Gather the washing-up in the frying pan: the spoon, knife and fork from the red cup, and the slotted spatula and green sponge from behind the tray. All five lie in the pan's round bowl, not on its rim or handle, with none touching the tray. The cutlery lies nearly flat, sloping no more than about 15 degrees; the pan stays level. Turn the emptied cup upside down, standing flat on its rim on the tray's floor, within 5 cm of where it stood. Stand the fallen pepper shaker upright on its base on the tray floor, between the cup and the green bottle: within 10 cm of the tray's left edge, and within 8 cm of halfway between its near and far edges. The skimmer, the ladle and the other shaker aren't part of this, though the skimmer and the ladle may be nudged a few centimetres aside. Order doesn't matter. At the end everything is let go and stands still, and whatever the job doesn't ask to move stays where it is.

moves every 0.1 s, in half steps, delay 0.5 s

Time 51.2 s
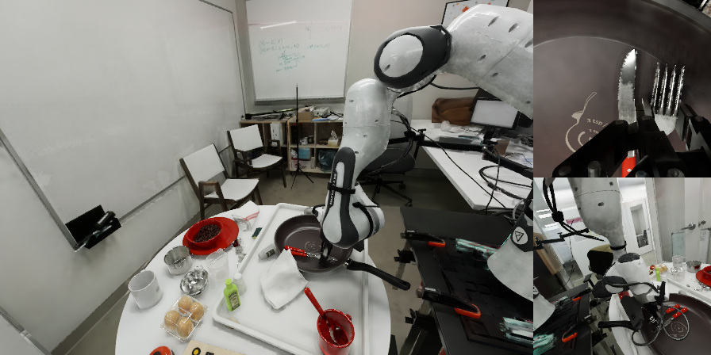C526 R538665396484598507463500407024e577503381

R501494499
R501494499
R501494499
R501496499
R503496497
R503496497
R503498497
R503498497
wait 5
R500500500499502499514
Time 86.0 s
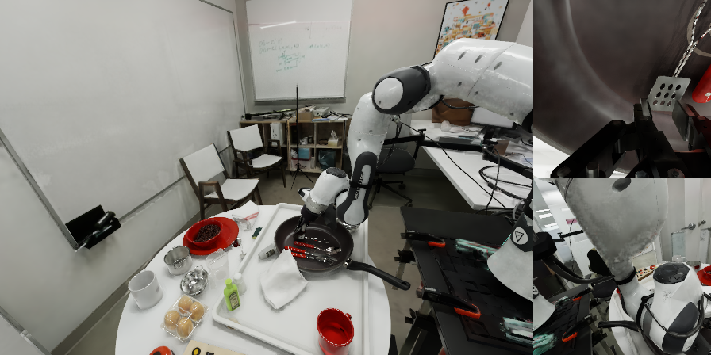C526 R517663432457589512473500404031e591519397

R500478500
R500458500
R487416504500502497500
R477382505497502494500
R430394512494506487500
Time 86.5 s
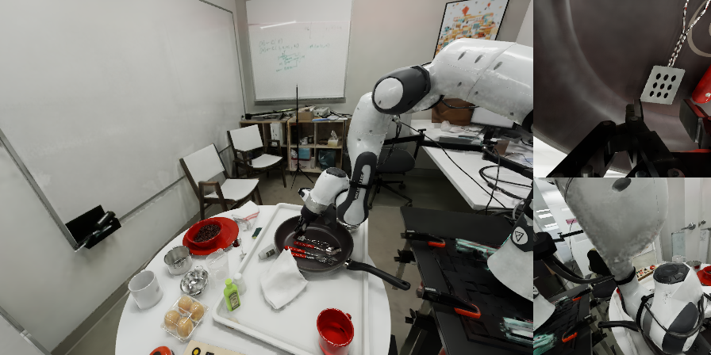C526 R517663432457589512473500404041e592517397

R391420523491510481500
R358466532491512478500
R335508542491514478500
R340536541492514483500
R348556541494512487500
R381562536496510493500
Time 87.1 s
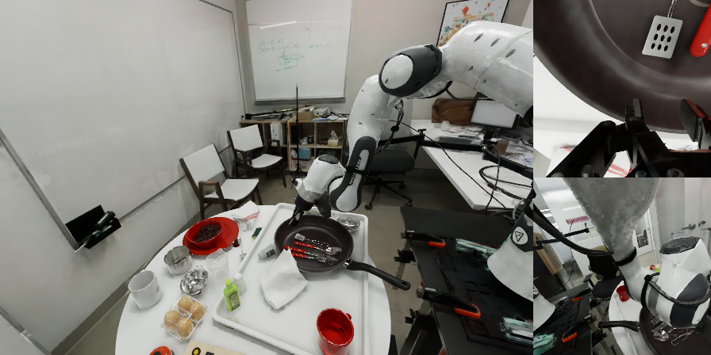C526 R509648435462592512471500404041e592511397

R408560535496508496500
R442548531
R465536527
R478528520
R485522513
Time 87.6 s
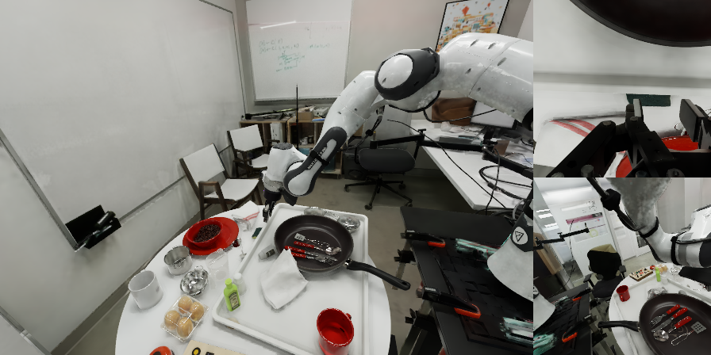C526 R482646440478597509465501406041e586519393

R487518506
R486516502
R487512501
R490508501
R494504503
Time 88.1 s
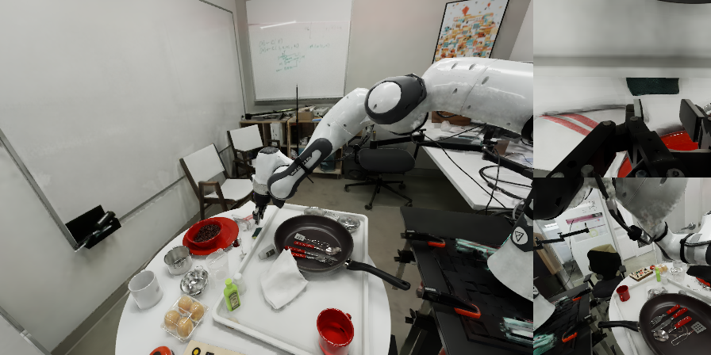C526 R478650443479597509464501407041e581529391

hold
hold
R503498500
R503498497
R503498497
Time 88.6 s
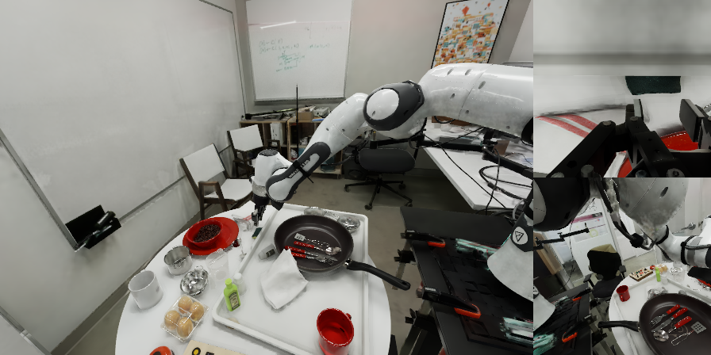C526 R476652444478597509463500407041e581532390

R503498497
R503498497
R503498497
R503498497
R503498497
R503498497
R503498497
R503498497
R503496500
R503496500
R501496501
R497514500501500501540
R493532501500500500540
R487556501501500501540
R481574503501500501537
R480578508501500501528
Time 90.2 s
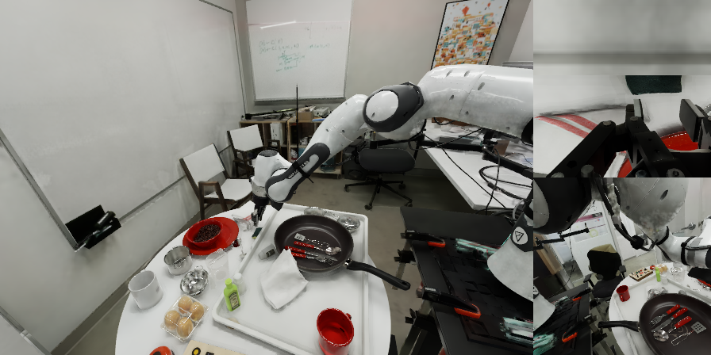C526 R476652444478597509463500407041e580533390

R481576512503500503519
R484564515504502502511
R487554515
R489540515
R489532515
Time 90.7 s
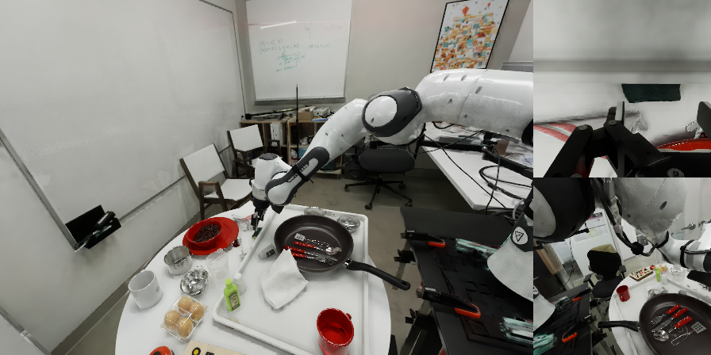C526 R476658442479597507464499407078e580538388

R491524514
R494518511
R494516508e491532478
R495514507
R497514508
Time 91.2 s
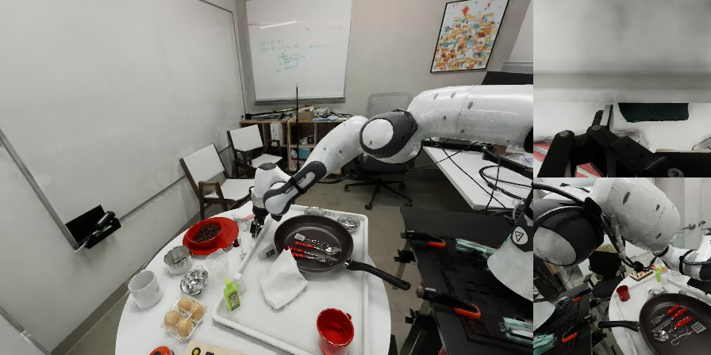C526 R475666442479597508464500407089e578548384

R495512510
R497510511
R497504514
R498498515
R498494513
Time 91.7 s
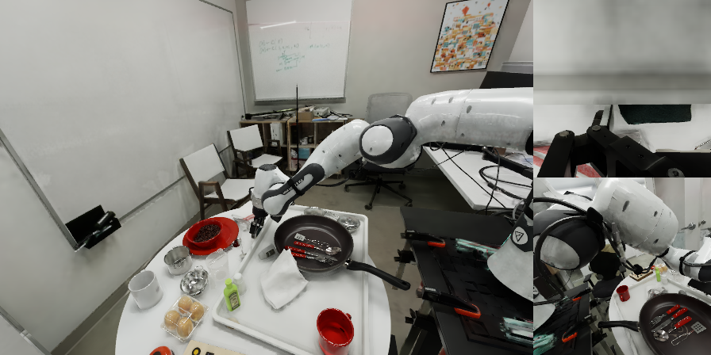C526 R474667442478597507463498407089e577551383

R498494507
R500496503
hold
hold
hold
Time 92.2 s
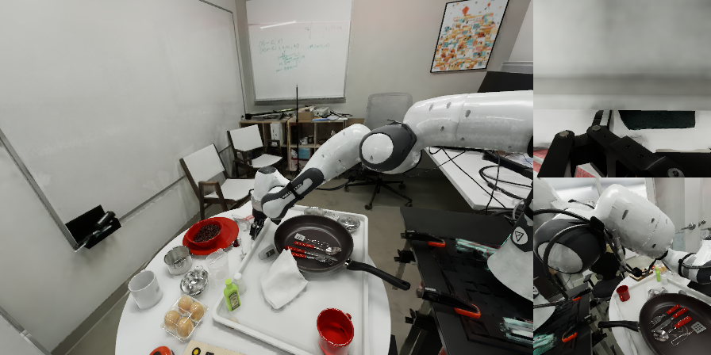C526 R474668444478597509463501407089e577553381

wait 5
R500500497499500501460
R501498499499500501460
R500496500499500501460
R500496500500500500460
R499494501500500500460
R499494501500500500460
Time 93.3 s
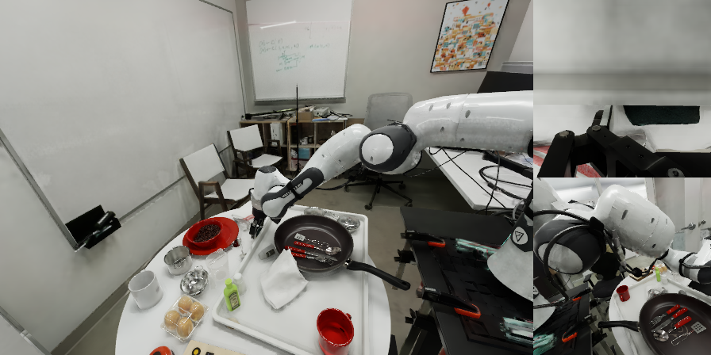C526 R474668444478597509463501407086e577554381

R499494501500500500460
R500496500500500500460
R500496500
hold
hold
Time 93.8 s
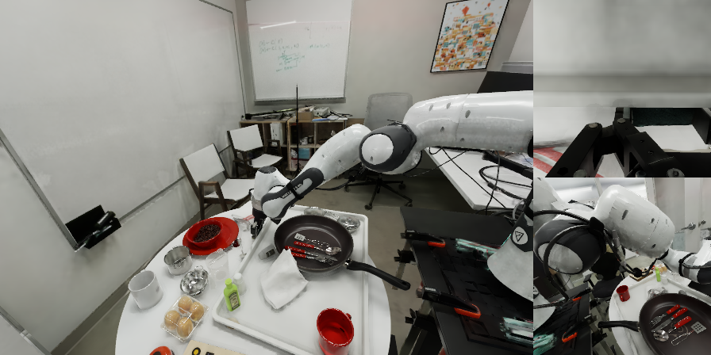C526 R474668444478597509463500407058e577553381

hold
R493498504500502506490
R483496508502504511490
R471484510505506517490
R464474511505508520490
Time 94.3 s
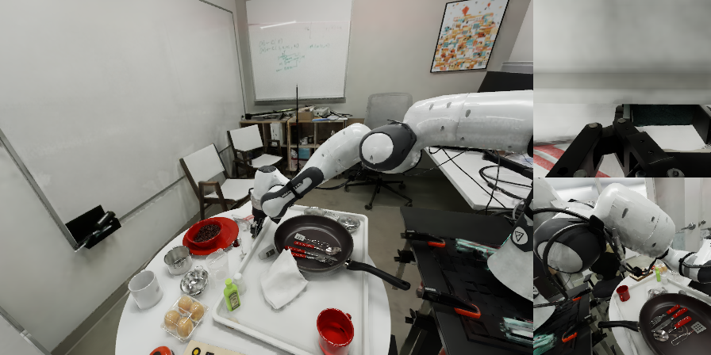C526 R474668444478597509463500407058e577553381

R478440506504510516490
R494408500501510510490
R544398492497532503490
R594400487494552497490e502282526
R642424471492570491490e496274498
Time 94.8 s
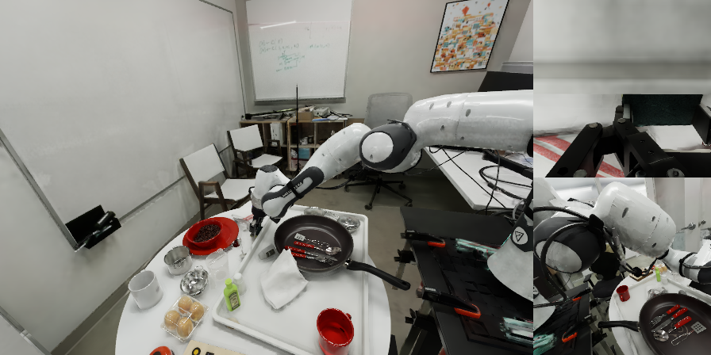C526 R471666445472595512463500407058e577549382

R684470432482580484490
R716534384474584480490
R732580356470586479490
R735600354468586480490
R720586373475588485490
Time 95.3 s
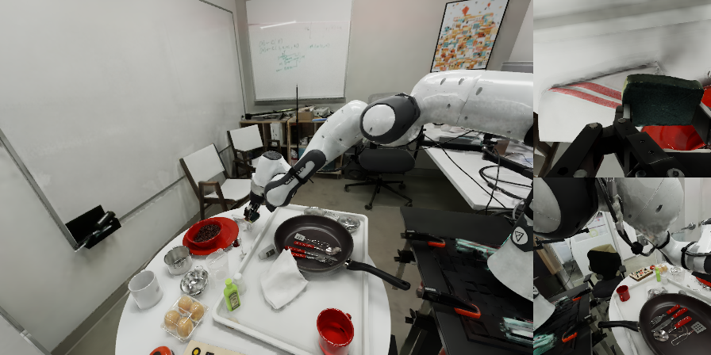C526 R469641457464590524443499418058e577531386

R680542409485588492490
R643506440493586498490
R620492450494586500490
R611492453496584501490
R594510458497576500490
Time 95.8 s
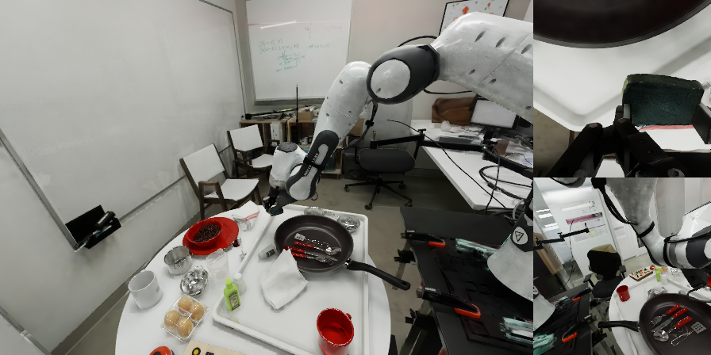C526 R510648445489596527406498467057e574504378

R581528461497566500490
R540558469499544501490
R504584478499522501490
R475584488501508501490
R459580494e466580498
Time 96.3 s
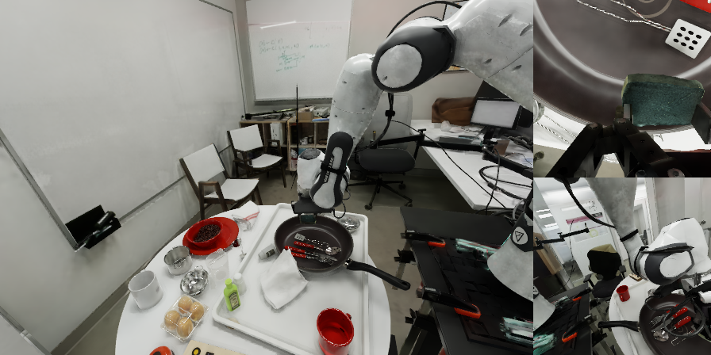C526 R537649440505597524402500518057e572498372

R448564499504498504490
R442550499503496506490
R442536499503492506490
R445528499501492504490
R446524497501492504490
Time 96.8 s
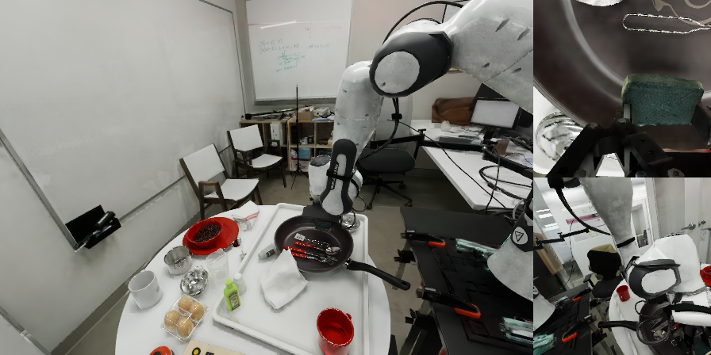C526 R550659436512597521408503539057e571501371

R448524496501492504490
R451524496501492504490
R451524496501492504490
R453522496501492504490
R462516500503494503490
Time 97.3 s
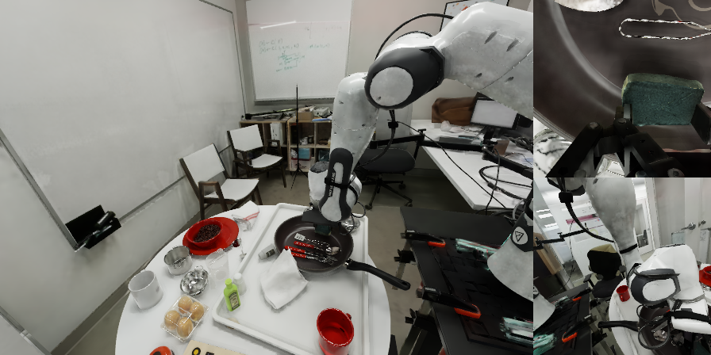C526 R549661436512597522408502540057e569505372

R476508503
R488502505
R500496506
R504494504
R506494503
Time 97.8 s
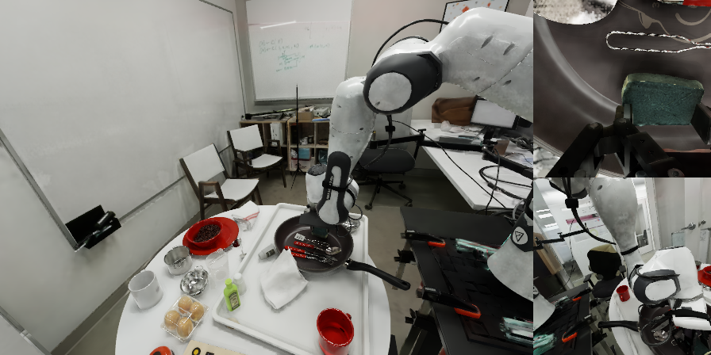C526 R543664435510597522407501537057e568507371

R507494502
R507494502
R506494500
R504496499
R503496497
